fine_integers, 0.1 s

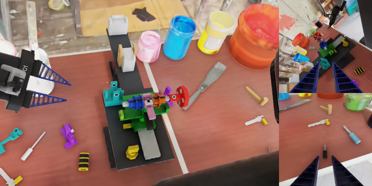R 186 -442 15, 83 -22 -50, -26 -97 1, 32. L 372 196 342, -20 -89 -42, -72 42 -55, 33. Camera 38 198 856, 49 -26 -83, -28 -95 14
18605,-44178,1490,25914,-3346,14898,3194,37204,19637,34235,7696,-21115,12117,3252

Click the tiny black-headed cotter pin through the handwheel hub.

19168,-44288,1211,25909,-3375,14916,3322,37216,19656,34222,7696,-21131,12108,3233
